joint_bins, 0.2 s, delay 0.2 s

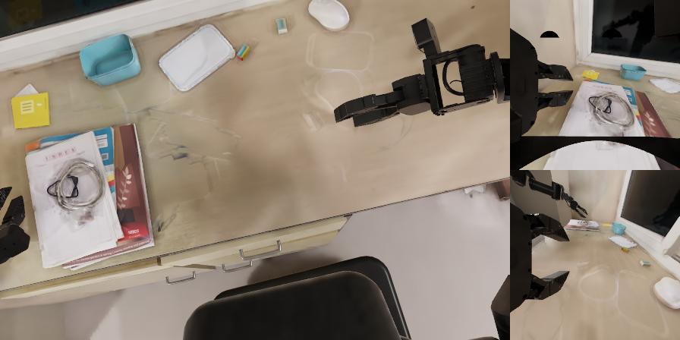R joints -22 -44 5 -78 -108 85 -9, 429 -197 82, 14 80 -58, 4 -59 -81, 78. L joints 44 57 35 -101 -19 -2 -23, 441 561 87, 82 5 -57, -55 -17 -82, 26. Camera 136 -33 879, 28 6 -96, -22 -97 -12

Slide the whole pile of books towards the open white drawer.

122 130 133 137 133 132 135 183 128 131 124 133 123 127 133 43
